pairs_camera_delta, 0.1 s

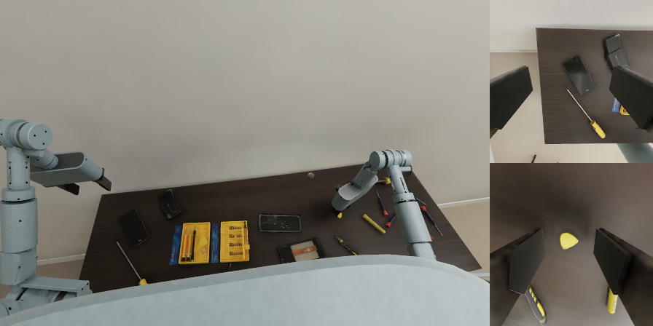R 373 176 904, 0 60 80, 84 -43 33, 53. L -468 75 714, -2 44 90, 99 -12 8, 88. Base. Head -9 52. Camera 864, 0 -62 -79

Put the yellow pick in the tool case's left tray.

R: position x=+5 y=+21 z=+5 rotation rx=-0.9 ry=-0.6 rz=-0.8 grip=-1 | L: position x=+0 y=+0 z=+0 grip=-1 | base forward=+0 left=+0 turn_left=-0.1 | head pan=+0.1 tilt=-0.1
